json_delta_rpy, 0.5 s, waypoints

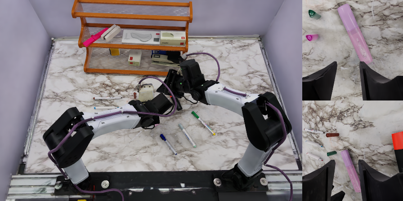R 371 -22 106, 55 56 -62, 9 -78 -62, 40. L 259 50 67, 59 1 -80, 8 -100 5, 40. Camera -159 46 962, 49 -1 -87, -2 -100 0

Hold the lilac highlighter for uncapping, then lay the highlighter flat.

{"right": {"position": {"x": 10.6, "y": -12.6, "z": 12.4}, "rotation": {"roll": 8.4, "pitch": 0.0, "yaw": -0.2}, "grip": 0.46}, "left": {"position": {"x": 9.6, "y": -16.8, "z": -2.9}, "rotation": {"roll": -0.8, "pitch": -3.2, "yaw": 18.9}, "grip": 0.46}}
